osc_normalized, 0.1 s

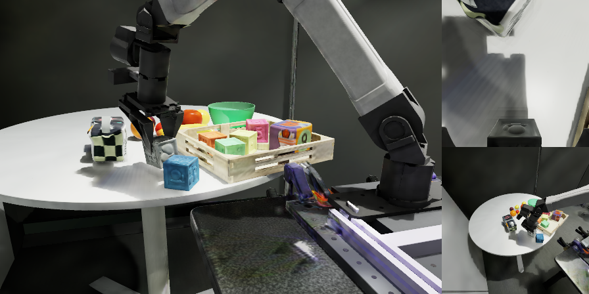R 329 314 68, 26 11 -96, 50 -87 3, 44. Camera -369 356 278, 93 -23 -29, -24 -97 0

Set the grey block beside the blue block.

[-0.011, 0.015, 0.007, -0.002, -0.002, 0.110, 1.00]
